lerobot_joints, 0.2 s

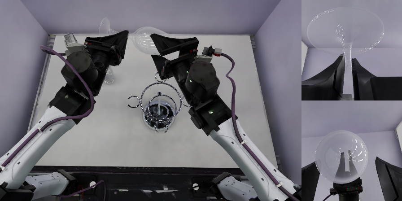R joints 31 81 74 6 9 90, 406 -46 396, 92 38 -4, -4 -2 -100, 86. L joints -32 88 80 8 -18 -90, 444 57 402, 97 -24 -1, 1 -1 100, 10. Camera 71 -37 850, 35 2 -94, 2 -100 -1
{"right_j1.pos": 31.3, "right_j2.pos": 81.3, "right_j3.pos": 73.9, "right_j4.pos": 5.7, "right_j5.pos": 9.2, "right_j6.pos": 90.2, "right_grip.pos": 99, "left_j1.pos": -32.0, "left_j2.pos": 87.7, "left_j3.pos": 79.8, "left_j4.pos": 7.5, "left_j5.pos": -18.1, "left_j6.pos": -90.3, "left_grip.pos": 12}

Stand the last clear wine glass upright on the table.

{"right_j1.pos": 32.1, "right_j2.pos": 84.1, "right_j3.pos": 77.1, "right_j4.pos": 6.1, "right_j5.pos": 11.0, "right_j6.pos": 89.6, "right_grip.pos": 100, "left_j1.pos": -31.9, "left_j2.pos": 87.9, "left_j3.pos": 79.9, "left_j4.pos": 7.4, "left_j5.pos": -17.4, "left_j6.pos": -90.3, "left_grip.pos": 0}
